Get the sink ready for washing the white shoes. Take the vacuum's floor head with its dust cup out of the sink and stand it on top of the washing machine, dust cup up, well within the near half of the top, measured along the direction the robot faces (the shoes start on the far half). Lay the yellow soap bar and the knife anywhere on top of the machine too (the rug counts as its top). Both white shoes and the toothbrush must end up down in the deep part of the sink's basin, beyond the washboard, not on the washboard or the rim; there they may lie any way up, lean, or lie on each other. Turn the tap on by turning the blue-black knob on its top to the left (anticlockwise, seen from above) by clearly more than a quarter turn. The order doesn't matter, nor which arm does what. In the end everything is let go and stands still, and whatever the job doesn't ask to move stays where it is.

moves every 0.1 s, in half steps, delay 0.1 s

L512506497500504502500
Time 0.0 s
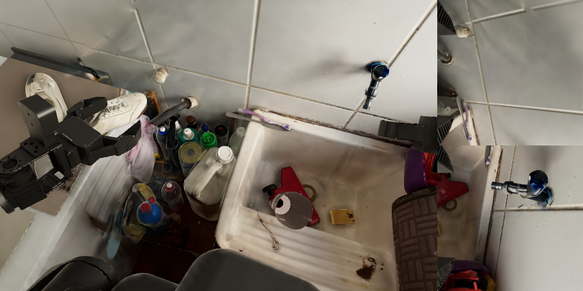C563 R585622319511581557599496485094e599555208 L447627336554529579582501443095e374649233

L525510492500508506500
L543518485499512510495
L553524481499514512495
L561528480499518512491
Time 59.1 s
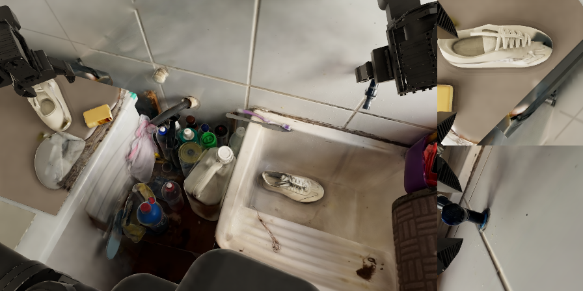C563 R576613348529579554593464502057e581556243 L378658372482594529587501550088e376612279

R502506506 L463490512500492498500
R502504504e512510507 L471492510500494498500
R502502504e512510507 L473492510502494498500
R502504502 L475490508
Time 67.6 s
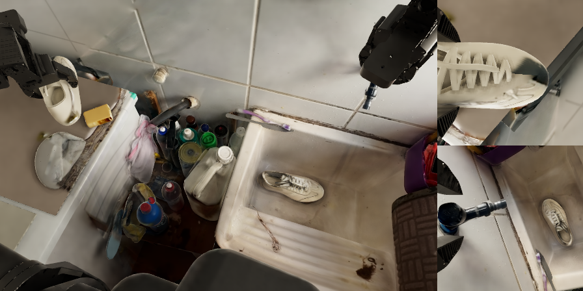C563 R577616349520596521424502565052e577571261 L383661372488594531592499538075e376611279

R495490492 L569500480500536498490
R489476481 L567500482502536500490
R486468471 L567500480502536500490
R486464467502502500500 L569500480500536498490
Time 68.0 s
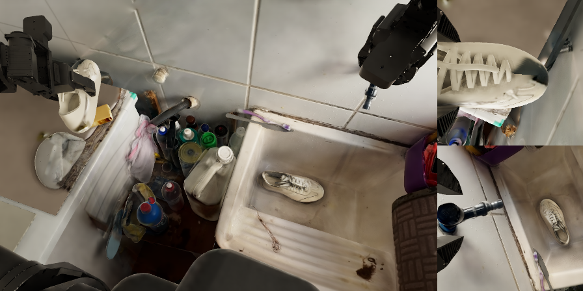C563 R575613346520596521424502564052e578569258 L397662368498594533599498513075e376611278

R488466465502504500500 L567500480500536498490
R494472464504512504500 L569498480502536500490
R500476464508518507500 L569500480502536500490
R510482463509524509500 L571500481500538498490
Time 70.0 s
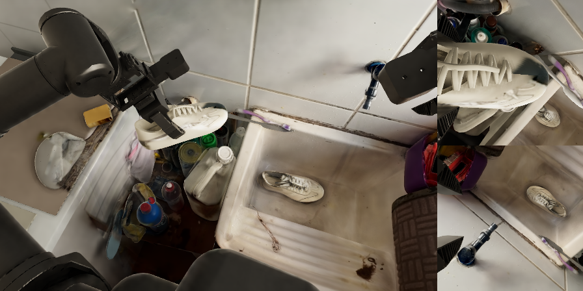C563 R578603327514595529462478590052e590552225 L468664346537593508538493408075e390603294

L570504476500536500490
L568504478500536500490
L565504480502534498490e535478520
L565506480502530498490e535478520
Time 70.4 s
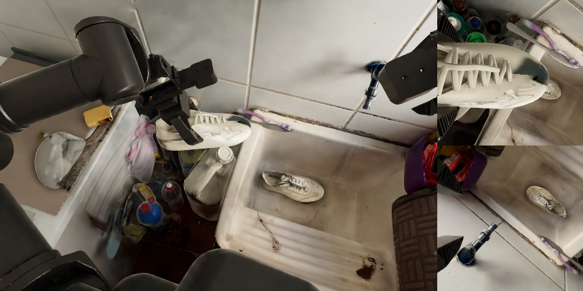C563 R578603327514595529462478590052e590552225 L483665342539592498513493401075e396601299

L563504482502528498490
L565504484502522498490
L565506484502518498490
L567506484502516496490
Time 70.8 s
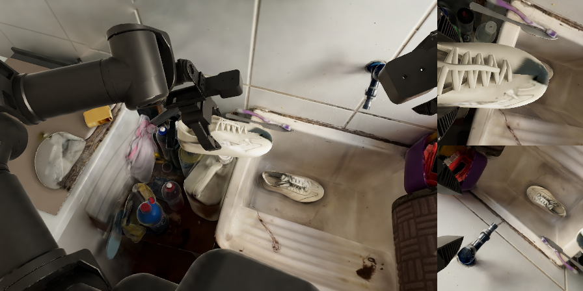C563 R578603327514595530462478590052e590552225 L496666337539592492495494400075e404598303

L569504486502514494490
L569504486502512494490
L569504484502510494490
L569504484502508494490
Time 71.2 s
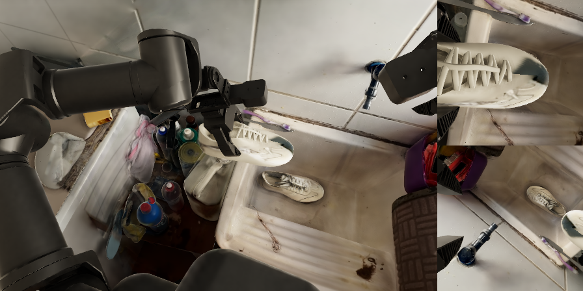C563 R578603327514595530462478590052e590552225 L510667334541591490485496401075e413598308

L571504485502506494490
L573504485505504492490
L573504485505502492490
L571504485503502492490
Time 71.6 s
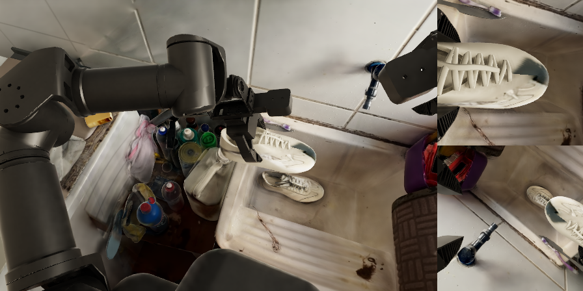C563 R578603327514595529462478590052e590552225 L524668330545589491481499402075e422600311

L571504485503502492490
L571506485503502492490
L569508482502504494490
L567518484504504496490
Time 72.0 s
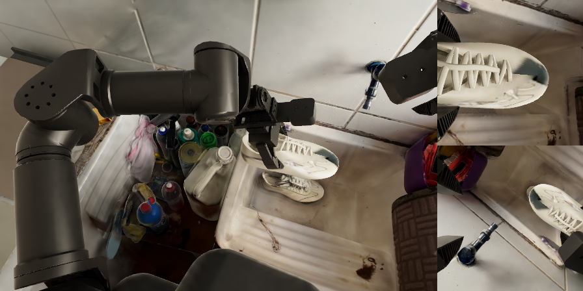C563 R578603327514595529462478590052e590552225 L538670327548587491479502402075e431602313

L565528484504502496490
L559530484502502496490
L549540485502502498490
L543552487504502500490
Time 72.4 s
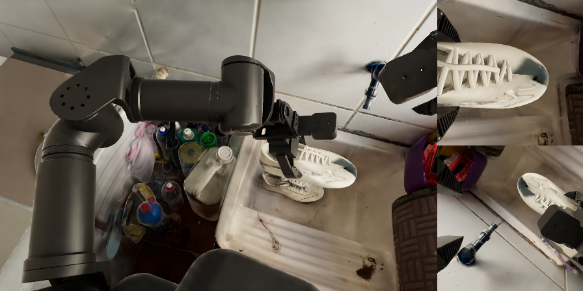C563 R578603327514595529462478590052e590552225 L550675323550586493477505403075e441606314

L537558486504502502490
L523564487504502504490
L512568493504502506490
L507570492501500508490
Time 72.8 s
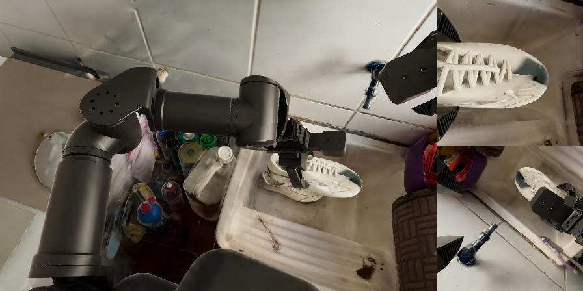C563 R578603327514595529462478590052e590552225 L556687321548587494475508404075e449611314

L505570492501500508490
L500572494503500508490
L496574494503500508490
L496574494503500508490
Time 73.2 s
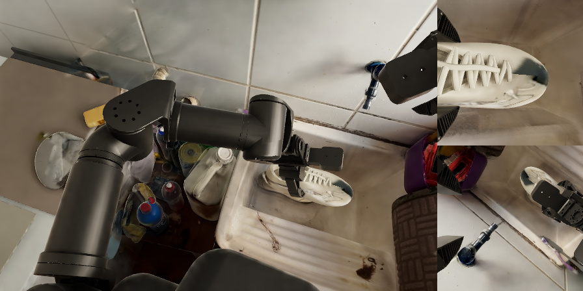C563 R578603327514595529462478590052e590552225 L556701319543590496474508404075e454617313

L496574494503500508490
L496574494501502508490
L498574494501502508490
L496576494503500508490
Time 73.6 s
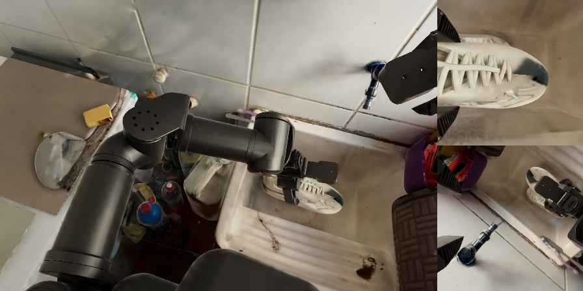C563 R578603327514595529462478590052e590552225 L555715318538593497473508404075e459624312

L497574492503500508490
L497576492501500508490
L496576494501500508490
L494568496501500508490
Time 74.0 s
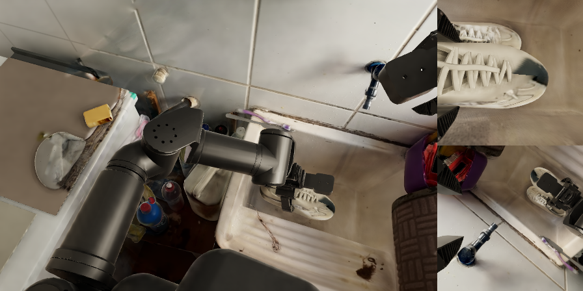C563 R578603327514595529462478590052e590552225 L555730317533595499472509404075e464631309

L496562496
L500556498502500502490e511544481
L498550498e509542481
L500540494500500502490
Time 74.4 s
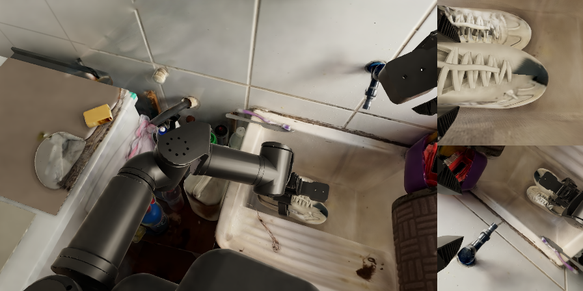C563 R578603327514595529462478590052e590552225 L554742316530596500471509405075e468638305

L502520498
L500518500
L500518502
L500520500e499526488
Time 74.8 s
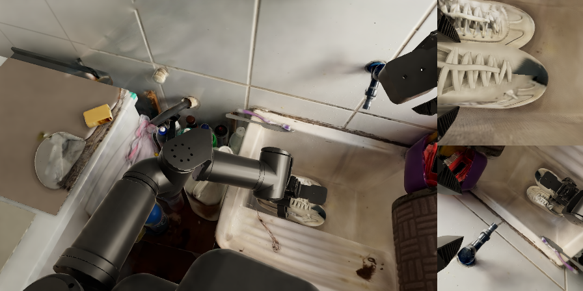C563 R578603327514595529462478590052e590552225 L554747316529596500471509405075e469641303

L500518500e499528488
L502514498
L500510502
L500510504
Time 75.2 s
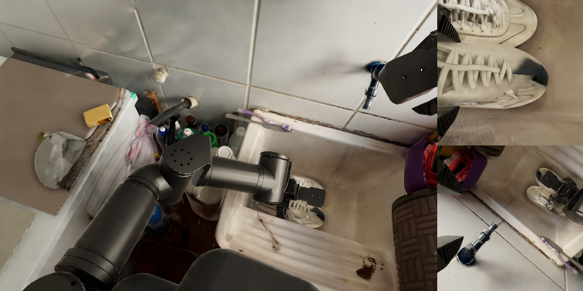C563 R578603327514595529462478590052e590552225 L554750315529596499471508405075e469645302

L500512504
L500512504
L498510504502498502514e499516492
L496506506502498502513e496514494
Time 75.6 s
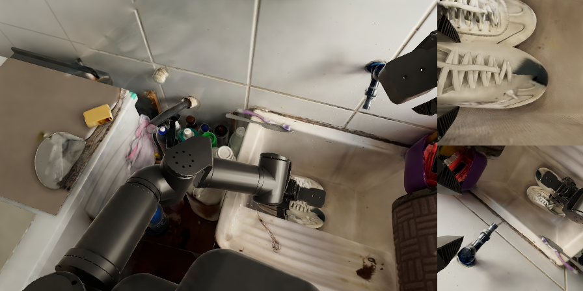C563 R578603327514595529462478590052e590552225 L555751315529596499471508405075e469646301

L496504504500498500511
L495502508502500500506
L496502506
L496502504
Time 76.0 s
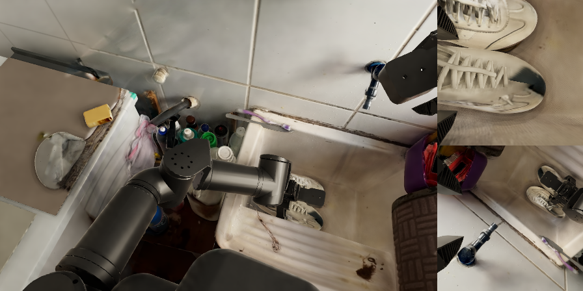C563 R578603327514595529462478590052e590552225 L555752315529596500471509405086e469647300

L498502502
hold
hold
hold
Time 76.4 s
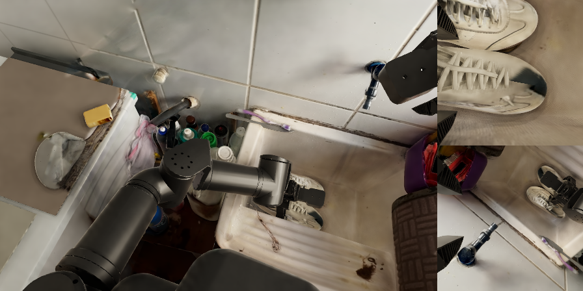C563 R578603327514595529462478590052e590552225 L555752315529596500471509405086e469647300

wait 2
L500488502
L500474502
L502442502
L504418500
L504402502500502494500
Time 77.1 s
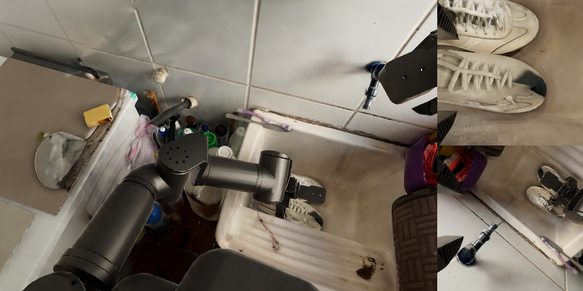C563 R578603327514595529462478590052e590552225 L553745316528596501472509405087e467644303

L498398504502504494500
L487398511507504492491
L485396515509506489491e442460528
L472398522511508487484
